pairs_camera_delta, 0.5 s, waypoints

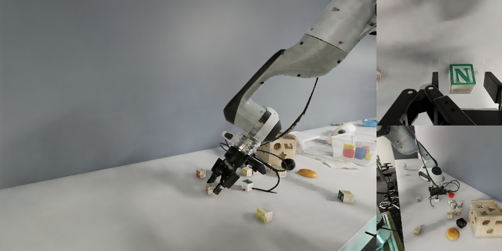R 91 226 674, -60 80 2, 23 19 -96, 62. Camera 372, 1 -98 -19

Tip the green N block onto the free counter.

position x=+0 y=+0 z=-1 rotation rx=-0.1 ry=-0.1 rz=+0.1 grip=-43
